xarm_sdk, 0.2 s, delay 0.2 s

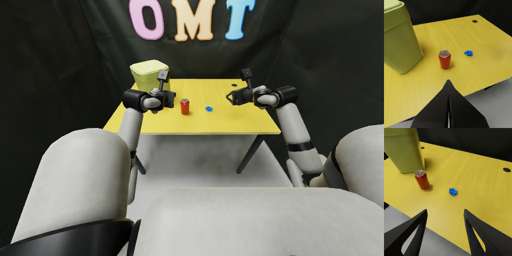R 612 -151 258, 79 41 -46, 46 -89 0, 59. L 582 157 263, 84 -28 -47, -32 -95 -1, 0. Base. Camera 64 58 584, 70 0 -72, 0 -100 1
right.set_servo_cartesian([612.1, -150.7, 258.1, 179.9, -62.6, 27.5])
right.set_gripper_position(559)
left.set_servo_cartesian([581.7, 156.8, 263.0, -179.3, -61.9, -19.1])
left.set_gripper_position(0)
base.move(0.0, 0.0, 0.0)

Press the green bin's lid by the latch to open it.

right.set_servo_cartesian([612.5, -152.2, 286.2, 179.3, -62.5, 27.6])
right.set_gripper_position(555)
left.set_servo_cartesian([581.4, 157.1, 290.2, -179.4, -61.8, -19.1])
